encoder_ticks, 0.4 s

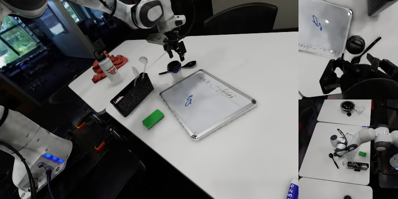R joints -3 53 -5 -82 6 135 2, 711 -93 117, -1 0 -100, 24 97 0, 88. Camera 172 -594 508, 37 70 -61, 62 -68 -39
2009,2656,1986,1113,2112,3585,2069,88

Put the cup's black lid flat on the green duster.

2010,2672,1990,1091,2114,3624,2068,88
